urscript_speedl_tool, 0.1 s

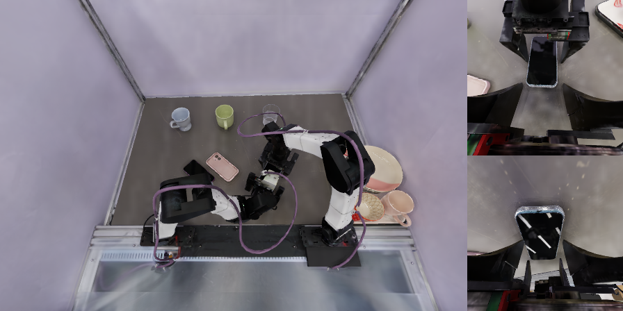R 144 838 389, 6 99 9, 86 -1 -51, 89. L 105 824 315, 42 37 83, 89 4 -46, 89. Camera 857, -3 87 48, 100 4 0

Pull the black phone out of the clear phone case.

speedl(in_tool([0.022, 0.006, -0.006, 0.00, -0.15, 0.02]), a=5) # right
rq_move(4) # right
speedl(in_tool([0.001, 0.001, 0.025, 0.00, 0.00, 0.00]), a=5) # left
rq_move(0) # left
